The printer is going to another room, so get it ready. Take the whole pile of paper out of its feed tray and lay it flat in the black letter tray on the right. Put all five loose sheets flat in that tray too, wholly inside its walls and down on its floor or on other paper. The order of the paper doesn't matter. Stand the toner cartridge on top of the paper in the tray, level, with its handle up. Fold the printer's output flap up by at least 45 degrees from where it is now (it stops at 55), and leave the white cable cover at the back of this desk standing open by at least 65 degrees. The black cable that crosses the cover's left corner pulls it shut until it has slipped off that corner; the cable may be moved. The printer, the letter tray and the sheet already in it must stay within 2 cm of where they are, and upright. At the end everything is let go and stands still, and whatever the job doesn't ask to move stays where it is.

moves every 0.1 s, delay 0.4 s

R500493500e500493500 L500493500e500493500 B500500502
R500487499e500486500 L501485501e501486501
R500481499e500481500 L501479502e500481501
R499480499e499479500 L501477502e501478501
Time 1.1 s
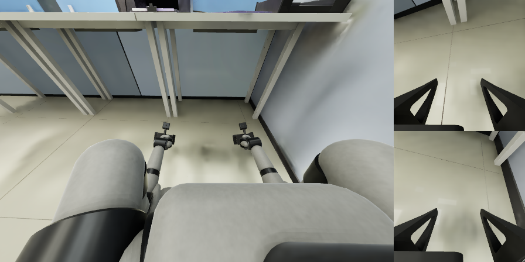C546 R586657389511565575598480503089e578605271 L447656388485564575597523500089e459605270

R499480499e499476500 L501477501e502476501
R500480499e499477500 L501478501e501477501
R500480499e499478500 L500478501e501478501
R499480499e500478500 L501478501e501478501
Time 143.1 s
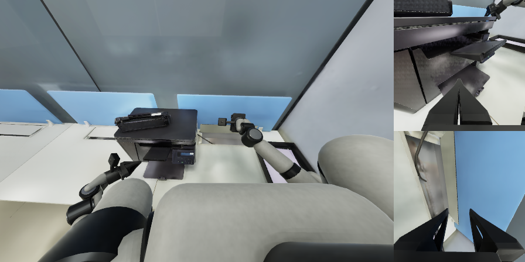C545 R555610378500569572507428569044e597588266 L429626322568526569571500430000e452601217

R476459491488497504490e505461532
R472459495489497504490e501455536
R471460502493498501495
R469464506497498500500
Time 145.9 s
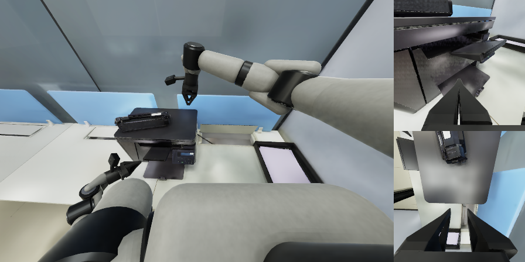C545 R488573373485599501503499600034e554526311 L429626322568526569571500430000e452601217

R485486502504498500500
R485487501503497500500
R489488501503498500500e490486496
R492488501503498500500e493486496
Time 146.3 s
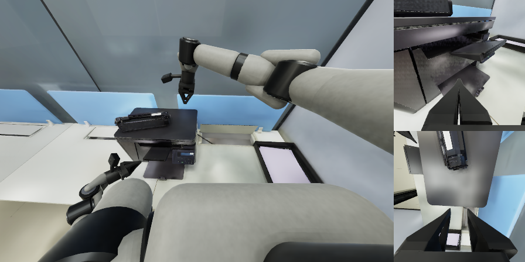C545 R485571374484599498502502600034e549522310 L429626322568526569571500430000e452601217

R494487503505498500500
R494489502504498500500
R494490501504498500500
R494490501504498500500
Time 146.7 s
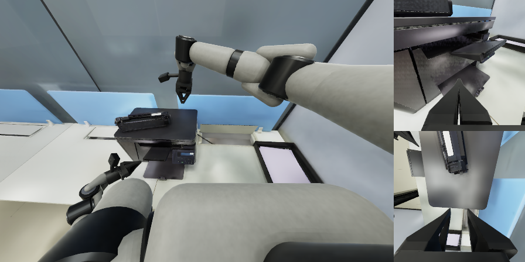C545 R482570373484599497502503600034e546520309 L429626322568526569571500430000e452601217

R495492501503498500500
R497495501
R498497501
R499497500
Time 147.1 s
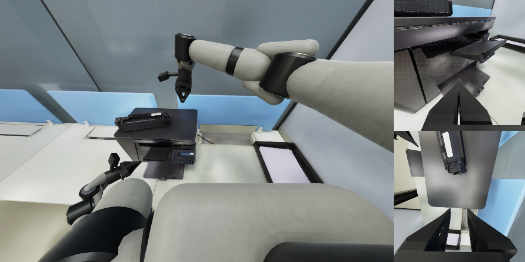C545 R482569374484599499501501600034e545518309 L429626322568526569571500430000e452601217

R499497500
R499498500
hold
hold
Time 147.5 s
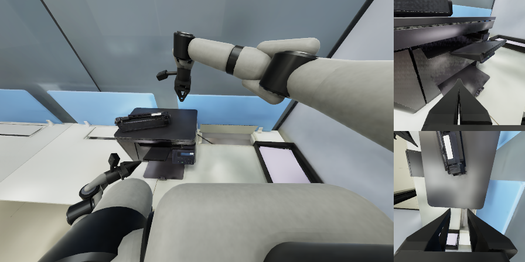C545 R481568374484599500500500600034e545518308 L429626322568526569571500430000e452601217

B500505502
B500510505
B500515508
B500518509
B500518510
B500518509
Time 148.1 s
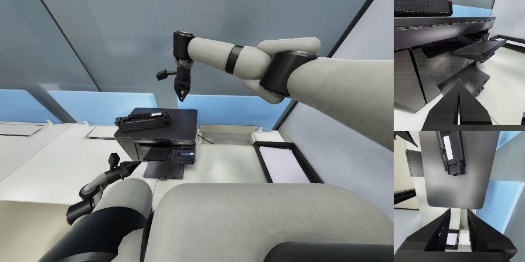C545 R481568374484599500500499600034e544518309 L428626322568526569571500430000e452601217

B500518509
B500519509
B500519509
B499519509
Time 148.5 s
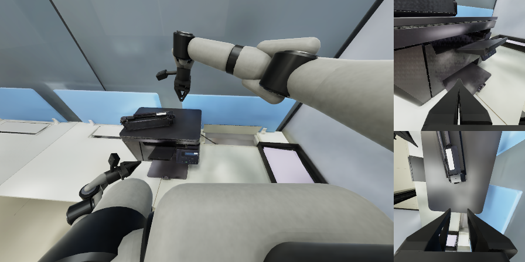C545 R484569372484599500498499600034e549519308 L432628320566526570573500431000e457603215

B499519509
B499518510
B499518510
B499518510
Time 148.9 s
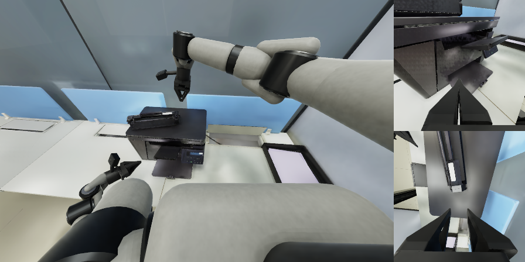C546 R481572372484599500500499600034e545522307 L429630321568526569571500430000e452605215

B499519509
B499519509
B499519509
B499519509
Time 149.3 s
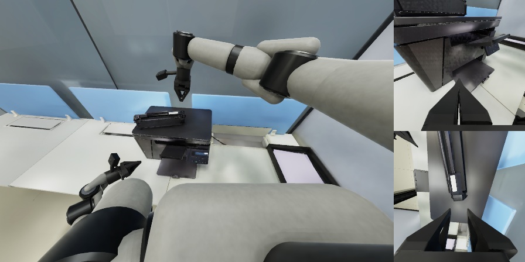C546 R480570372484599500499499600034e544520307 L428629320567526569572500430000e452604215

B499519509
B499519510
B499519510
B499518510
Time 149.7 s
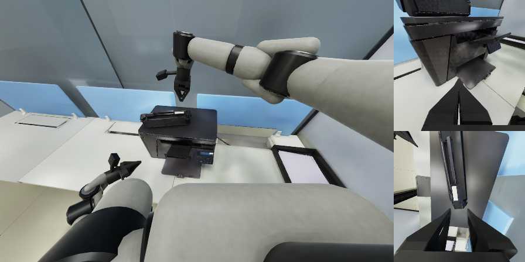C545 R480568375484599500499499600034e545518310 L429627323567526569572500430000e452602218

B499518509
B500518509
B500518509
B500519509
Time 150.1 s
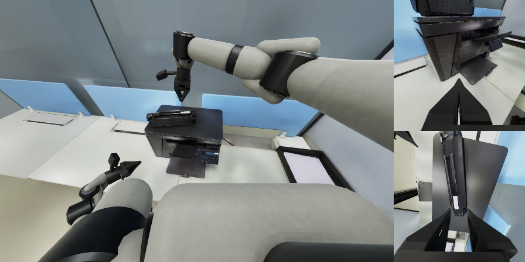C546 R481570372484599500500499600034e545520307 L428629321568526569571500430000e452604215

B499519509
B499514506
B499509504
hold
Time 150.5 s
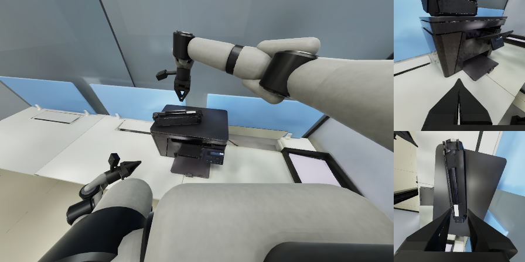C545 R481568376484599500499499600034e546518311 L430627323567526569572500431000e454602218

hold
hold
hold
hold
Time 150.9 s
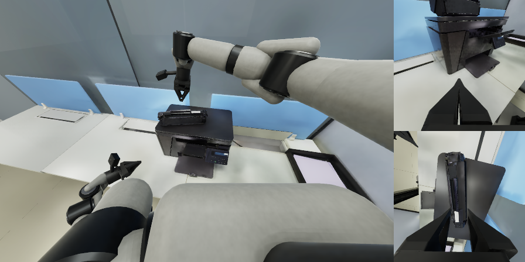C545 R484569372484599500499499600034e548519306 L432627320567526569572500430000e456602214

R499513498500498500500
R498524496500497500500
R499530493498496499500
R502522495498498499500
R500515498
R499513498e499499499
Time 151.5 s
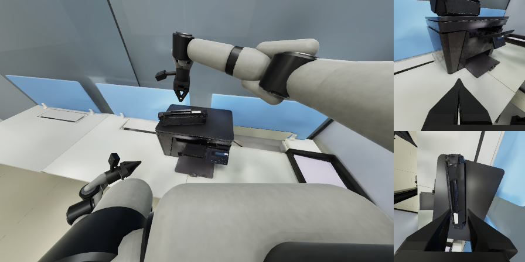C545 R479572372484599502497498600034e545521308 L429628320567526569572500430000e453603215

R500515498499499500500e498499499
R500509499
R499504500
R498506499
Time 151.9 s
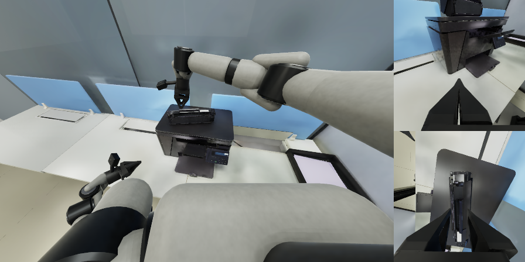C545 R479580371485599500494499600034e546525309 L429628320567526569572500430000e453603215

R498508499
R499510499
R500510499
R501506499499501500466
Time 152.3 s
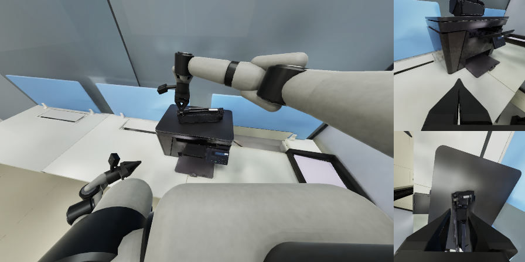C545 R479584371485599500493499600034e546525309 L429628320567526569572500430000e453603215

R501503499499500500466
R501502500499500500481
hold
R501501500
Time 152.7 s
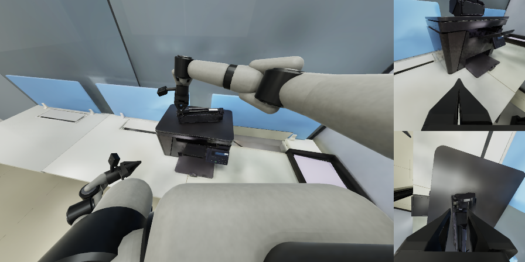C545 R478586371484599500493499600026e546527309 L429628320567526569572500430000e453603215

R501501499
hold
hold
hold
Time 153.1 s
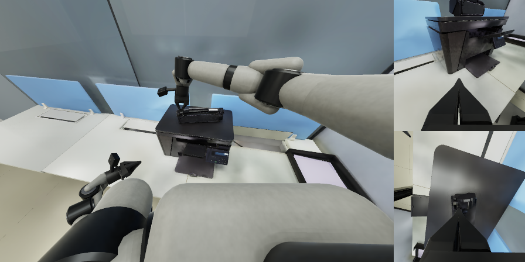C545 R478587371484599500493499600000e546527309 L429628320567526569572500430000e453603215

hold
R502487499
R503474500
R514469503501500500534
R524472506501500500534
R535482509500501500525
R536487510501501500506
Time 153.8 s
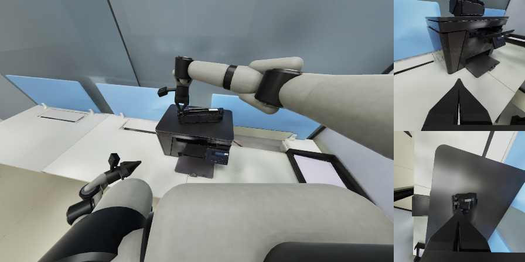C545 R479586370485599498493501600000e546526309 L429628320567526569572500430000e453603215

R530489507
R516491504
R512492503e507488496
R512492502e507487495
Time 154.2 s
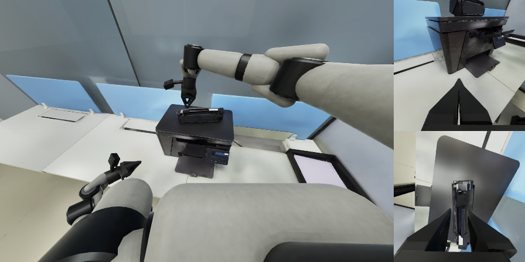C545 R489579372486599499493500600033e553522308 L429628320567526569572500430000e453603215

R515490506
R516493507
R511495504
R507495501
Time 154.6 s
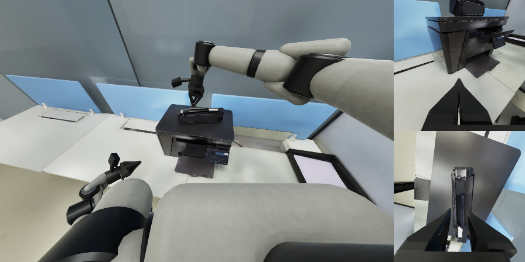C545 R495577373485599498492501600033e559520307 L429628320567526569572500431000e453603215

R506495501
R507494501
R507494502
R505494501e501490496
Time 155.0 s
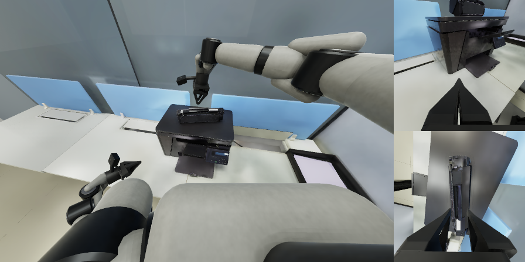C545 R501576375485599499493500600033e562518306 L429628320567526569572500430000e453603215

R502495500e499491497
R501494503
R500494503
R501495503
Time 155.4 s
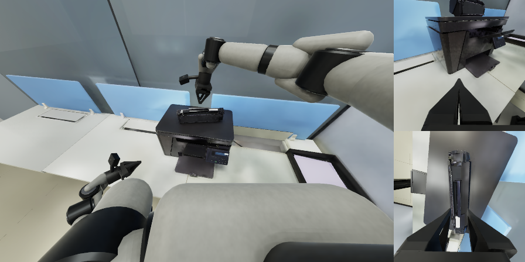C545 R503575375485599499493500600033e563518306 L429628320567526569572500430000e453603215

R501495503
R500496502
R501497501
R501498501
R500498501
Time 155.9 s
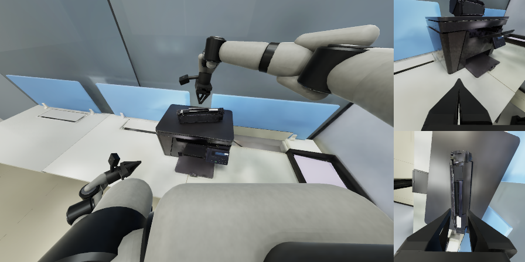C545 R503575375485599499492500600033e563516305 L429628320567526569572500430000e453603215

hold
hold
hold
hold
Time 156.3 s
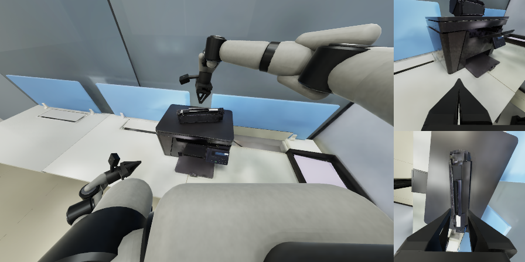C545 R504575375485599499492500600033e563516305 L429628320567526569572500430000e453603215

R499509500
R498518501
R498522500
R499519498
R499514498
R498512499
R498513498
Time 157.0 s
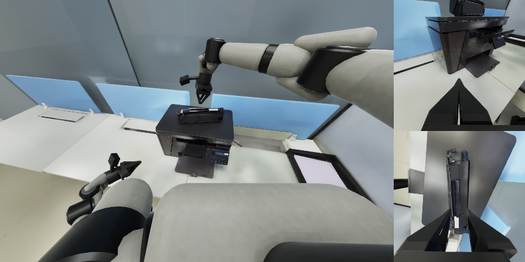C545 R503577377485599501493498600033e563517306 L429628320567526569572500430000e453603215

R498509498
R499508499
R499509499
R499511498
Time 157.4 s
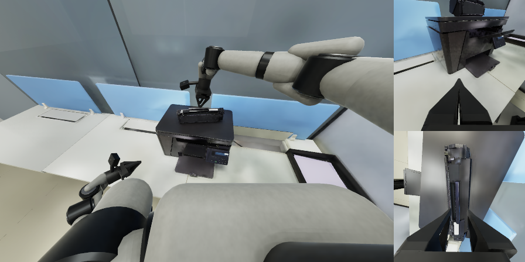C545 R503582377485599500493498600033e563520306 L429628320567526569572500430000e453603215

R500511498
R500508499
R499506498499500500467
R499504498499500500467
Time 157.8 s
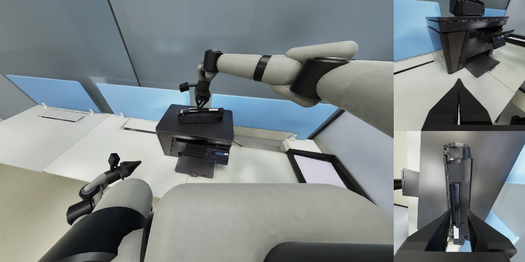C545 R502584377485599500493499600033e563521307 L429628320567526569572500430000e453603215

R499503498499500500482
R500503498499500500492
R499503498499500500491
R500503498499500500491
